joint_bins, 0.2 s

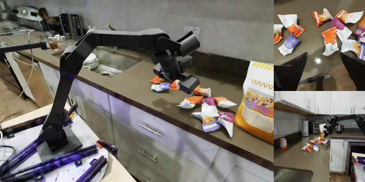R joints -32 117 112 -54 -14 -19, 454 -238 123, 55 -6 -83, -15 -99 -2, 74. Camera -24 -485 442, 57 60 -56, 72 -69 1

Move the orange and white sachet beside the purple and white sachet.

124 148 150 121 129 126 203
